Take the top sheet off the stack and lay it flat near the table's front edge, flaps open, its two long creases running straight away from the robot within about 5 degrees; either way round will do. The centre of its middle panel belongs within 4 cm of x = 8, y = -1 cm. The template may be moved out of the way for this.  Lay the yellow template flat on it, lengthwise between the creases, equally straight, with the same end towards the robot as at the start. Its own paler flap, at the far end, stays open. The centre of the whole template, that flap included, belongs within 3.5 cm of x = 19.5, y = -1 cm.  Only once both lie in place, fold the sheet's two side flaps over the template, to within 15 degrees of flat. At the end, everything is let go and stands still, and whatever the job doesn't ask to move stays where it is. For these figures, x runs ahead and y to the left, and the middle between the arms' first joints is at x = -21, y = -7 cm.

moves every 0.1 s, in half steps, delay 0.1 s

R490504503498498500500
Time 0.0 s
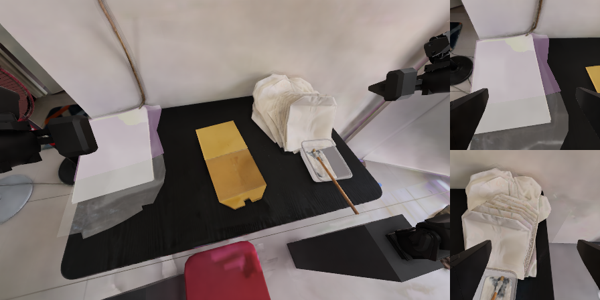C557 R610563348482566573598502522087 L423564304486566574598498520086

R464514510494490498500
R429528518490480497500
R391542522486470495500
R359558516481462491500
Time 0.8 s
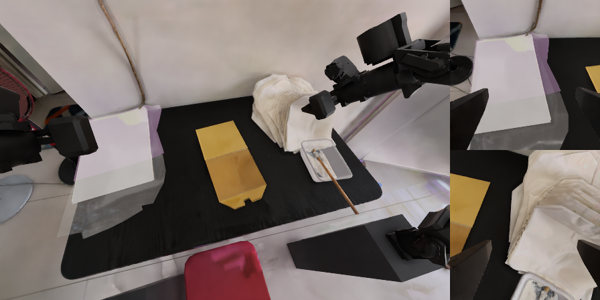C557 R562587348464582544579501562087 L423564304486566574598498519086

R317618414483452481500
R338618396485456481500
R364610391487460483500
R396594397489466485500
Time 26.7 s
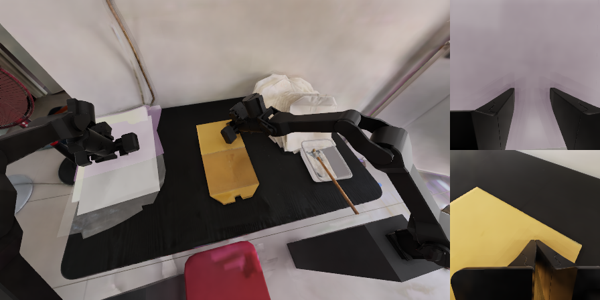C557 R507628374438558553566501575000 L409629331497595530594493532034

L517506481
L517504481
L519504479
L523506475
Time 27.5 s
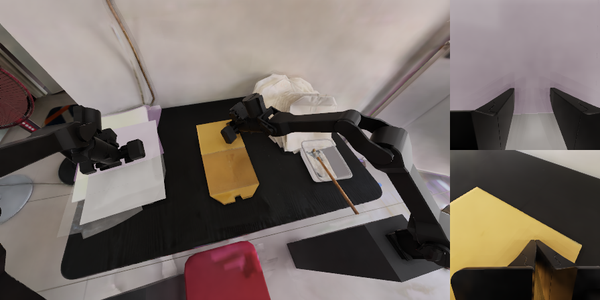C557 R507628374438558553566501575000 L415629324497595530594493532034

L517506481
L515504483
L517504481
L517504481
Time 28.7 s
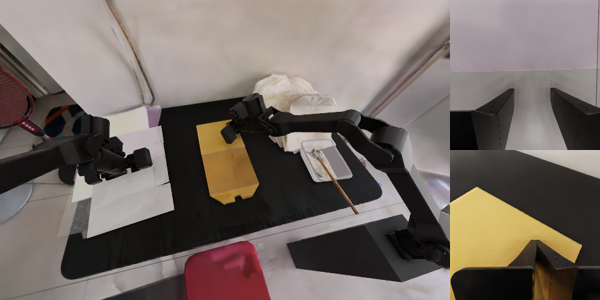C557 R507628374438558553566501575000 L423629316497595530594493532034

L507504490
L507504490
L507504490
L508502492
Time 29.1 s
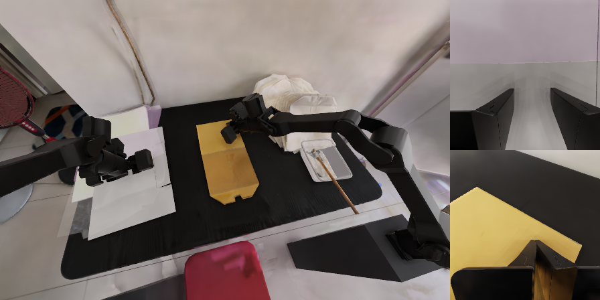C557 R507628374438558553566501575000 L424629315497595530594493532034

L506504492
L508504492
L507504490
L509504487
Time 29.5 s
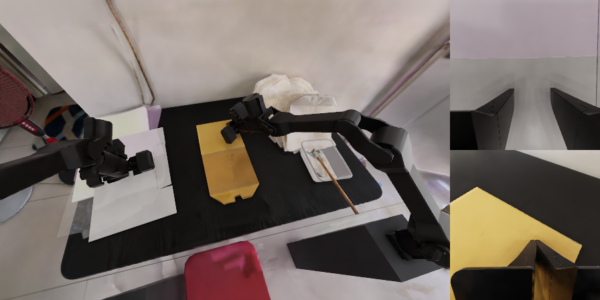C557 R507628374438558553566501575000 L425629314497595530594493532034

L507504488
L506504492
L504504494
L502502496
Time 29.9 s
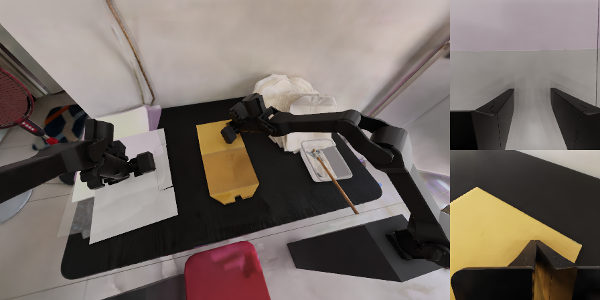C557 R507628374438558553566501575000 L426629313497595530594493532034

L502504496
L502504498
L500500500
hold
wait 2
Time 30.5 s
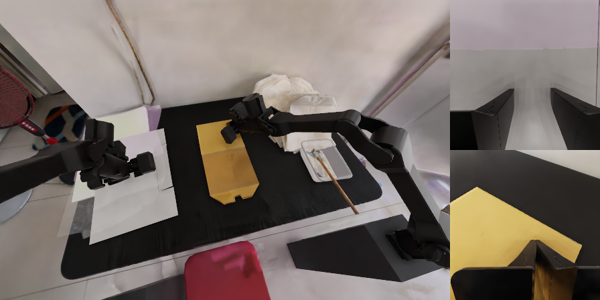C557 R507628374438558553566501575000 L426629313497596529594493532034

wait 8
L500478500
L500454500
L500462502
L500484502
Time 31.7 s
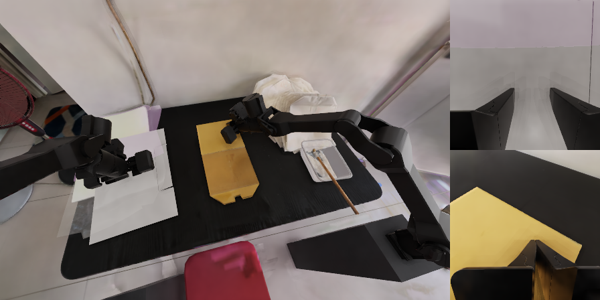C557 R507628374438558553566501575000 L426624312497596528594493533034

hold
hold
L500498502
hold
hold
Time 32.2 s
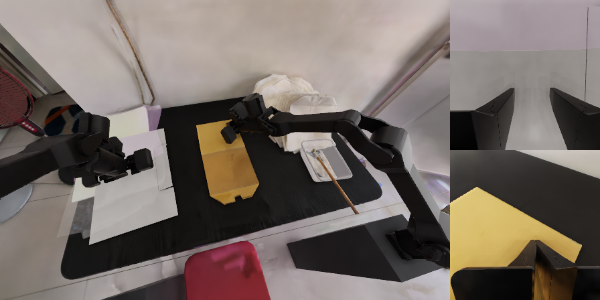C557 R507628374438558553566501575000 L426624312497596528594493532034

L500498504
L503498512496498502500
L509498522492498506500
L514498531488498509500
L520500537487498513500
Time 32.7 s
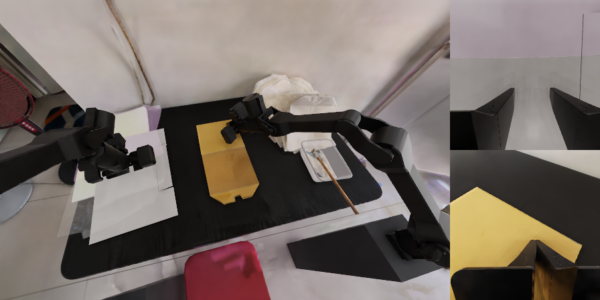C557 R507628374438558553566501575000 L428623316494597524594498533034

L524498543485498515500
L530500544483498517500
L534502542483498519500
L538500540485498523500
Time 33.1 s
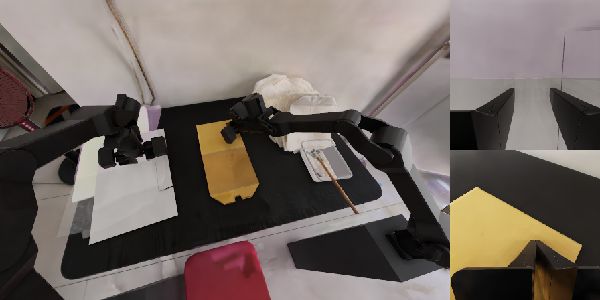C557 R507628374438558553566501575000 L433623325482598513593512534034

L542502536487500523500
L542504530489500523500
L539504524491502522500
L535504520493502520500
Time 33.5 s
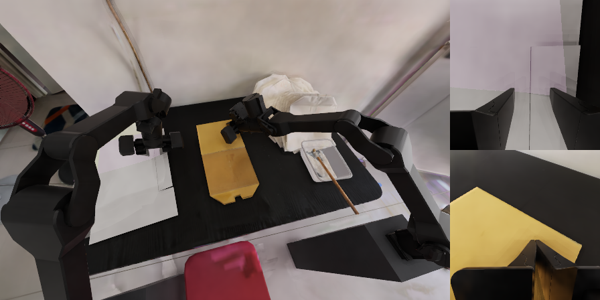C557 R507628374438558553566501575000 L442624332465594505590532531034

L531504514493502516500
L522502509497502512500
L514502505498502508500
L506502502
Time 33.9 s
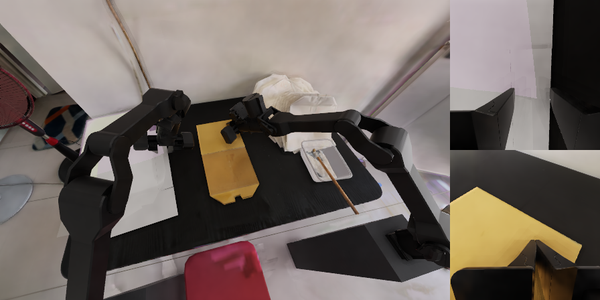C557 R507628374438558553566501575000 L447625334459591503588539528034

hold
hold
hold
hold
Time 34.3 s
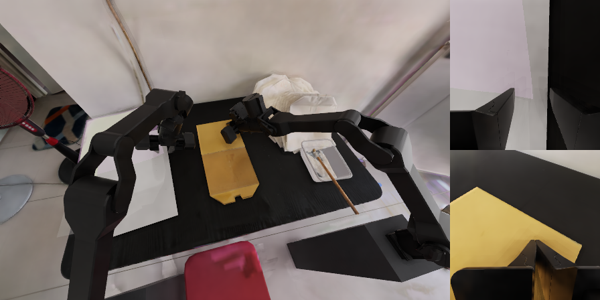C557 R507628374438558553566501575000 L447625334458591503587539528034

L502502502
L504502502
L508504502
L508506502
L506504502
L502506502
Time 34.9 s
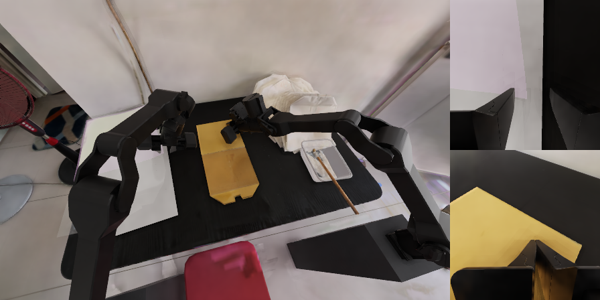C557 R507628374438558553566501575000 L448626334458591503587539528034

L502508502
L500510498
L500508500
L498508500
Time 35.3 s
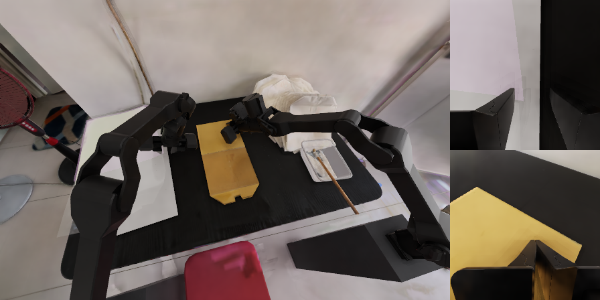C557 R507628374438558553566501575000 L448627334458591503587540528034

L498506500
L500508500
L500508500
L500510498
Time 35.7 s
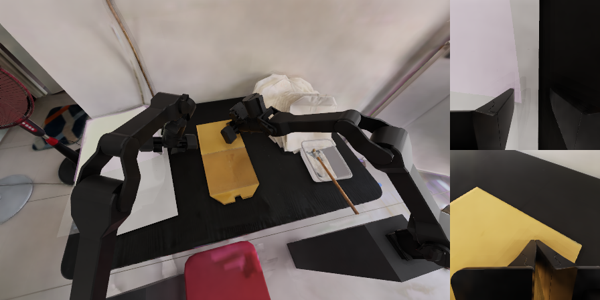C557 R507628374438558553566501575000 L448628334458591503587539528034

L500500500
L500500500
hold
hold
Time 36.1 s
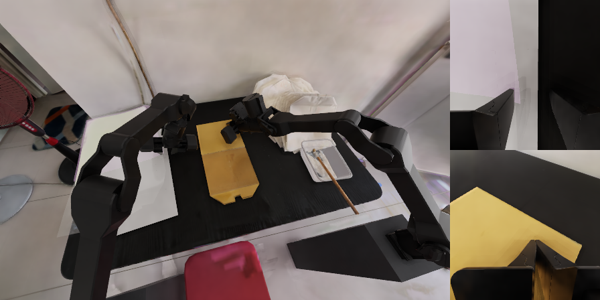C557 R507628374438558553566501575000 L448628334458591503587540528034

hold
L490502497
L482502493
L474500491
L471500489
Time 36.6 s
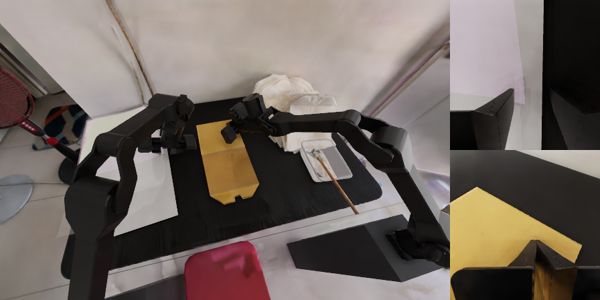C557 R507628374438558553566501575000 L445628333459591503588539529035

L471496489
L471490489
L480492493
L482490495
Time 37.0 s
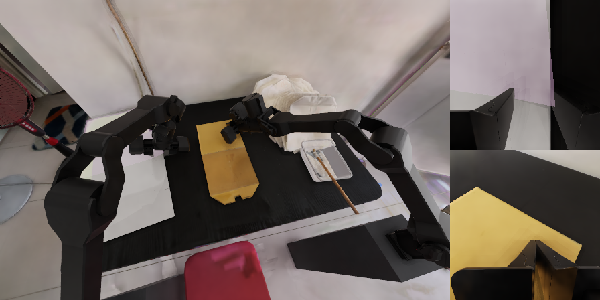C557 R507628374438558553566501575000 L440628331458591503587539529035

L480488493
L480488493
L482488495
L480486493
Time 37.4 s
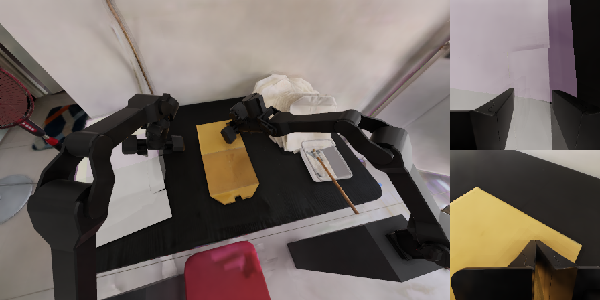C557 R507628374438558553566501575000 L437625330458591503587539528035

L482488493
L478488493
L476488491
L480488493
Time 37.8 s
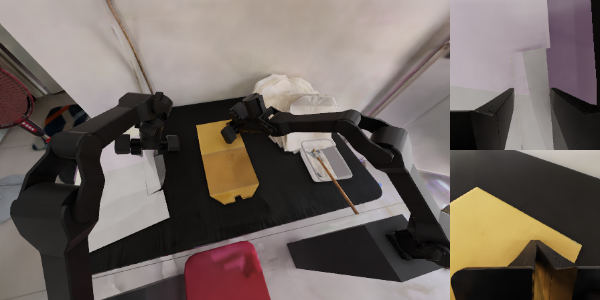C557 R507628374438558553566501575000 L433623329458591503588539528035

L480490493
L478488493
L484490495
L482490493
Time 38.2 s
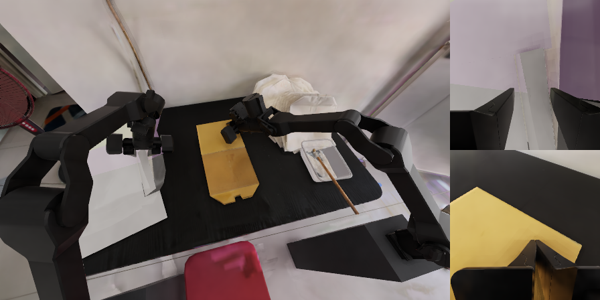C557 R507628374438558553566501575000 L428621327459591503588539529035

L480488493
L484490495
L480490495
L480490493
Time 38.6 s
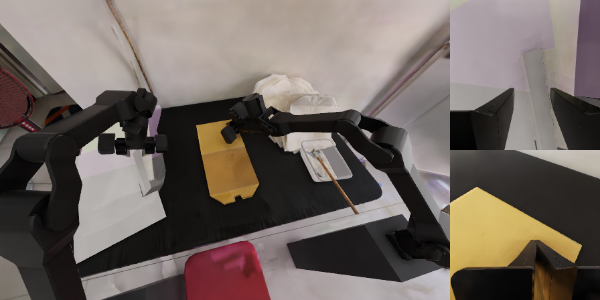C557 R507628374438558553566501575000 L425619326459591503588539529035

L480492493
L480494493
L482494493
L482496493
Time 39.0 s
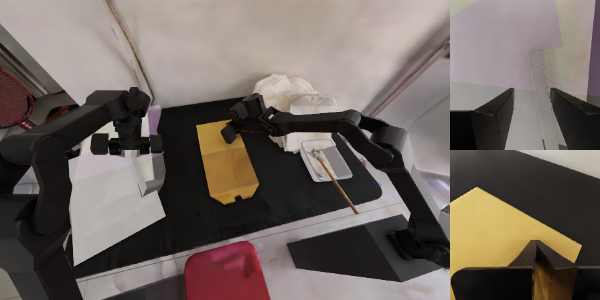C557 R507628374438558553566501575000 L421618325459591503588539528035

L488496497
L496504498499494490500
L500512500501490480500
L498514498501490478500
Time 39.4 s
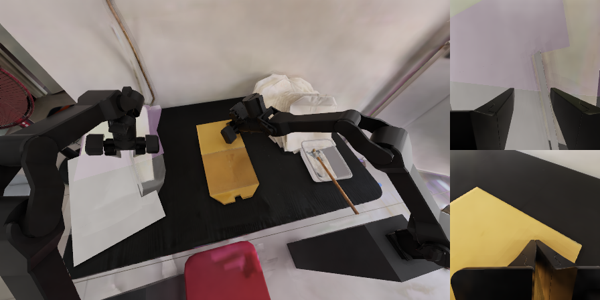C557 R507628374438558553566501575000 L420619324467594501589531532035

L500512500501492480493
L502510502501492482493
L502510500501492484500
L500508500501494486500
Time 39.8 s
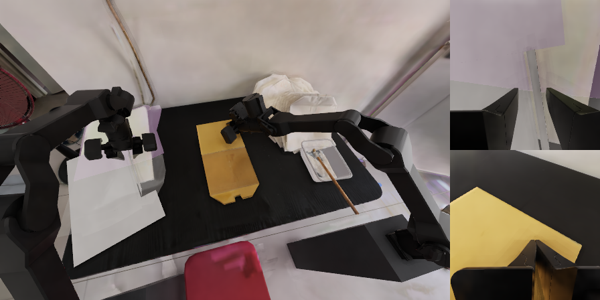C557 R507628374438558553566501575000 L420621324477597501590521537029

L500506500501496490500
L502504502501496490492
L504508502501496488492
L504508502501494486500
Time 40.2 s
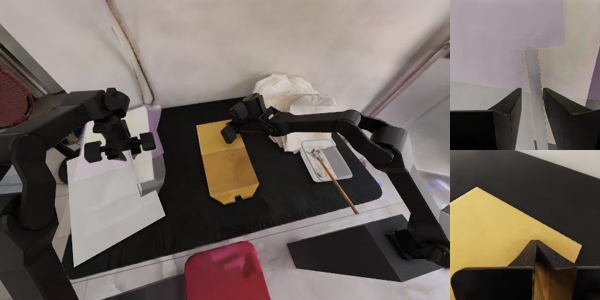C557 R507628374438558553566501575000 L421623324484599501591514540018

L502508502501494486500
L504506502501494482489
L508502504503494480491
L508502504503494484500
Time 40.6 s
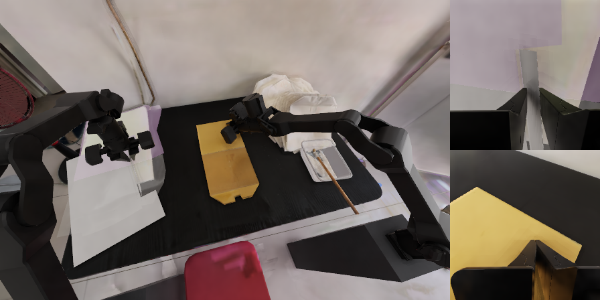C557 R507628374438558553566501575000 L421624324496600501589503545009

L506500502502498492491
L506498502500500498489
L506498504
L504498502
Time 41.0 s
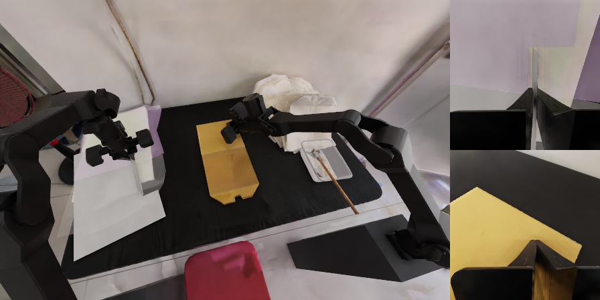C557 R507628374438558553566501575000 L423624325499600502589500545000

hold
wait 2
L505498490500506500500
L511496479500512500500
L509496478500512502500
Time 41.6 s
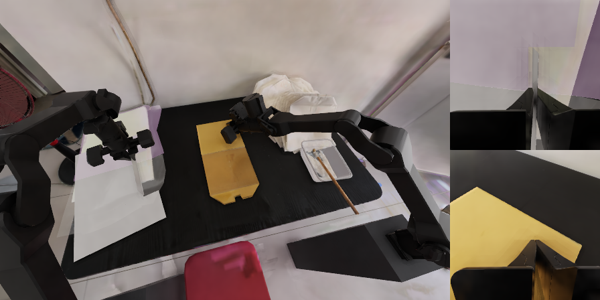C557 R507628374438558553566501575000 L424623323499600502591500541000

L511498477500518500500
L511500475500524500500
L509500478500526500500
L511498479500526500500
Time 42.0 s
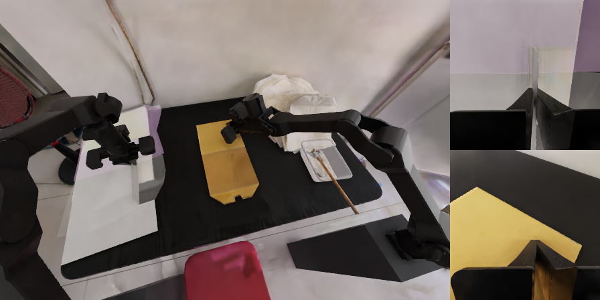C557 R507628374438558553566501575000 L426623318500600502596500527000

L513498475500526500500
L511500475500524500500
L511500475500524500500
L513500475500526500500
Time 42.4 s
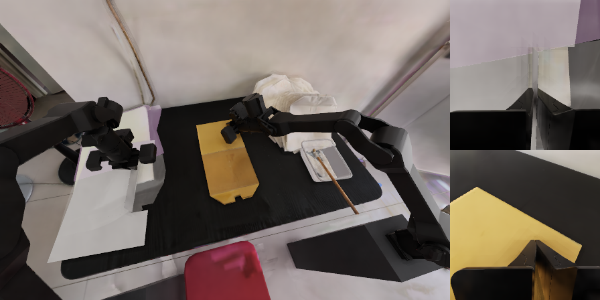C557 R507628374438558553566501575000 L428623314501600502599499512000

L511500475500526500500
L511500475502526500500
L511500473502526500500
L513500473500524500500
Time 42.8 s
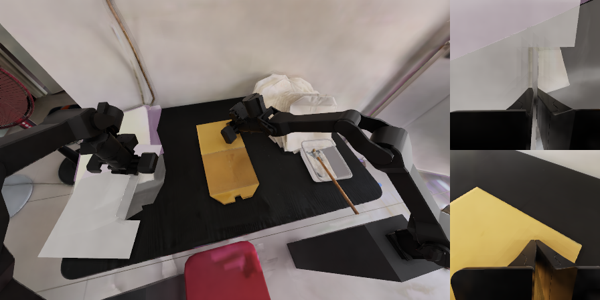C557 R507628374438558553566501575000 L430623309502600503600498494000

L513500475500524500500
L513500475500526500500
L511500473500526500500
L507500482500516500500
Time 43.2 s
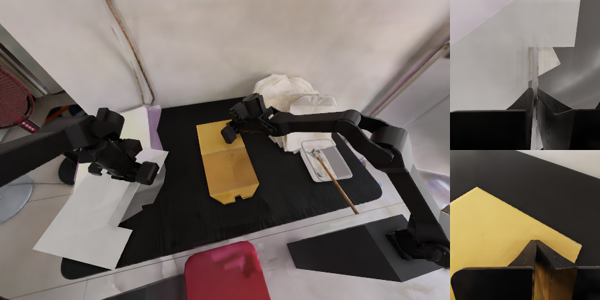C557 R507628374438558553566501575000 L433623304503600502597498476000

L507498484500514500500
L509500479500520500500
L511502473500524500500
L509500483502516500500
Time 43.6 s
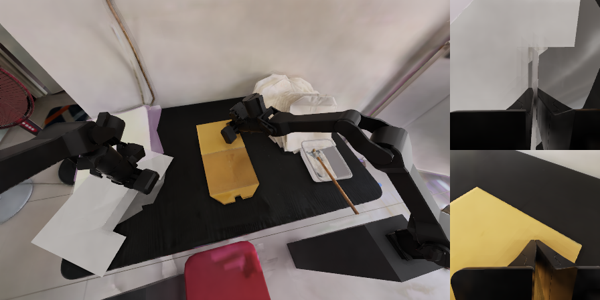C557 R507628374438558553566501575000 L434623300503600502593497464000

L509498483502516500500
L511500477500520500500
L513500473500524500500
L507500482500516500500
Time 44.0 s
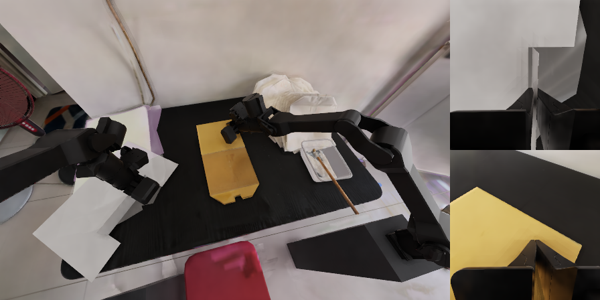C557 R507628374438558553566501575000 L436623295504600502588497452000

L509500481500516500500
L511502475500520500500
L512500471500524500500
L509500479500518502500
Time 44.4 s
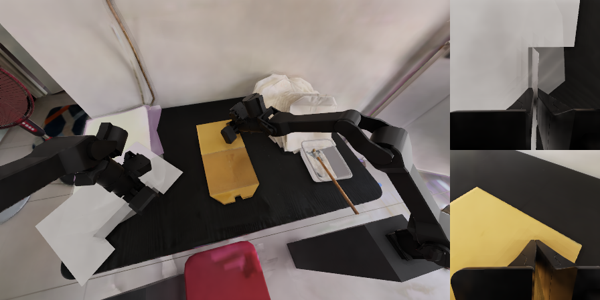C557 R507628374438558553566501575000 L438623291505600501581497441000

L509500481500516500500
L511500475500520500500
L513500473500522500500
L511500479500518500500
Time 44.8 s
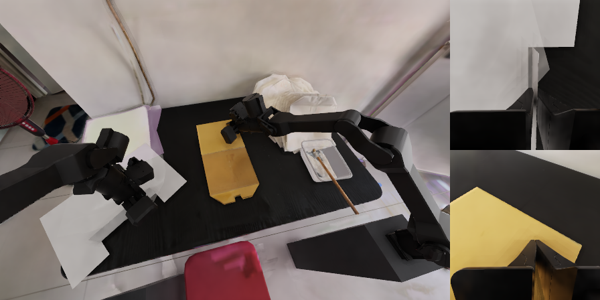C557 R507628374438558553566501575000 L440623287505600501572497431000

L509500479500516500500
L511500475500520500500
L513500473500522500500
L511500477500518500500
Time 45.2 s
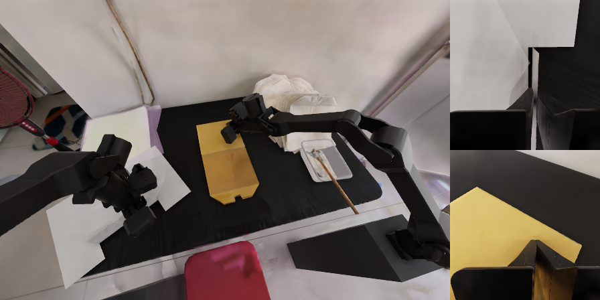C557 R507628374438558553566501575000 L443623282505600500563497422000

L509500478500518500500
L511500475500520500500
L513500473502522500500
L511500477502518500500
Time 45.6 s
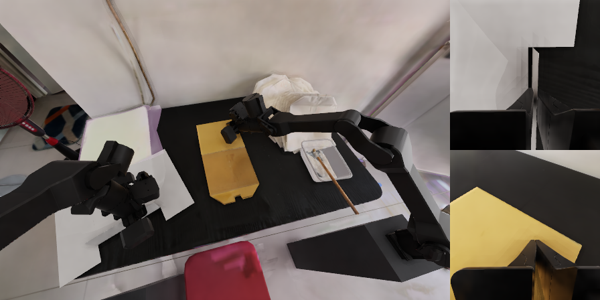C557 R507628374438558553566501575000 L445623278506600500552497415000

L511500477500518500500
L511500473500520500500
L513500473500520500500
L511500475500518500500
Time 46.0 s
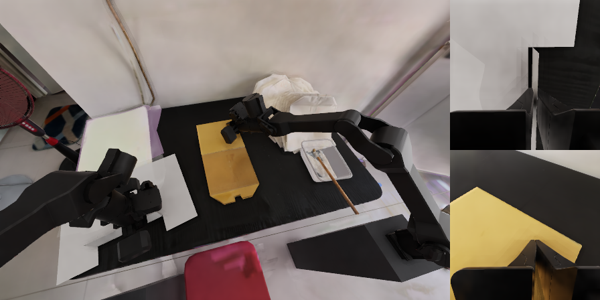C557 R507628374438558553566501575000 L447623273506600500540497408000

L511500477500512500500
L513500473500508500500
L513500473500506500500
L513500473500506500500
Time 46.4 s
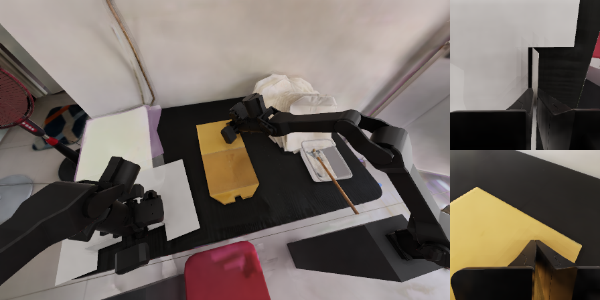C557 R507628374438558553566501575000 L450622267506600499533497406000

L511500477
L509500479
L509500481
L507502482
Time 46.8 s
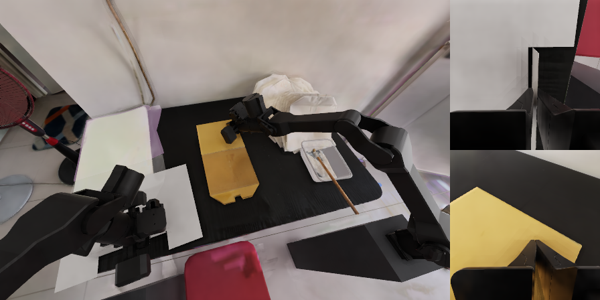C557 R507628374438558553566501575000 L451622264506600499532497405000

L507500486
L505500486
L503500490
L503500490
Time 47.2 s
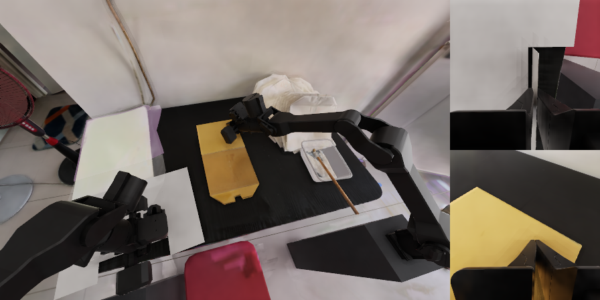C557 R507628374438558553566501575000 L453623261506600499532497405000

L503502490
L503502490
L502502492
L502502492
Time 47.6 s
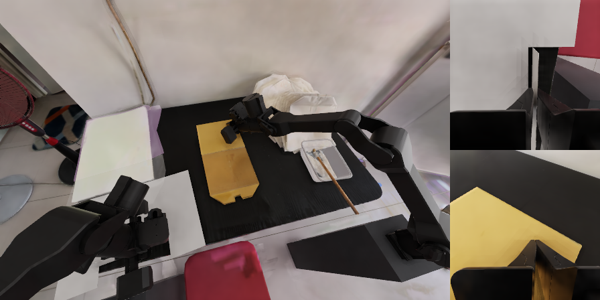C557 R507628374438558553566501575000 L454623259506600499532497405000

L504502492
L503502490
L503502490
L504502492
